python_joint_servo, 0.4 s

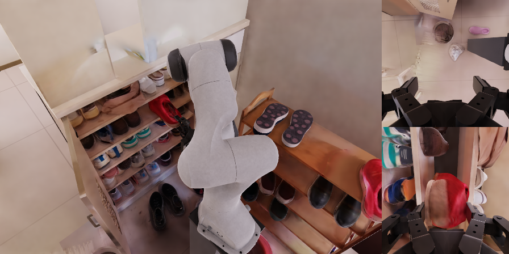R joints -29 60 -9 -136 148 73 44, 472 -517 -44, 100 -6 0, 0 0 100, 59. L joints 0 -40 1 -152 0 113 46, 337 305 314, 1 -1 -100, -100 2 -1, 85. Camera -192 0 862, 49 -45 -75, -68 -74 0
right.servo_j([-0.503, 1.039, -0.163, -2.374, 2.590, 1.272, 0.768])
right.gripper.move(0.059)
left.servo_j([-0.005, -0.695, 0.009, -2.661, 0.000, 1.974, 0.801])
left.gripper.move(0.085)

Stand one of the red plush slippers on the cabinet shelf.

right.servo_j([-0.552, 1.096, -0.072, -2.185, 2.622, 1.418, 0.772])
right.gripper.move(0.018)
